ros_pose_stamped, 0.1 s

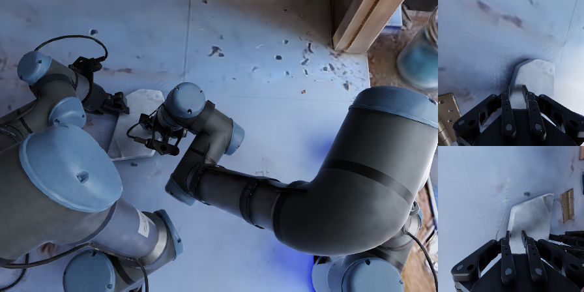R 391 216 36, 6 38 -92, 16 91 39, 31. L 457 334 33, 6 -35 -93, 12 -93 36, 33. Camera 74 16 973, 29 2 -96, 3 -100 -1
right_pose: {position: {x: 0.3906, y: 0.2163, z: 0.0363}, orientation: {x: 0.086, y: 0.976, z: 0.198, w: 0.011}}
right_gripper: {position: 0.0306}
left_pose: {position: {x: 0.4570, y: 0.3339, z: 0.0332}, orientation: {x: 0.981, y: 0.066, z: 0.017, w: 0.182}}
left_gripper: {position: 0.0330}

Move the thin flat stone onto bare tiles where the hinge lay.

right_pose: {position: {x: 0.3918, y: 0.2202, z: 0.0383}, orientation: {x: 0.084, y: 0.975, z: 0.204, w: 0.013}}
right_gripper: {position: 0.0300}
left_pose: {position: {x: 0.4548, y: 0.3305, z: 0.0309}, orientation: {x: 0.980, y: 0.067, z: 0.015, w: 0.185}}
left_gripper: {position: 0.0333}
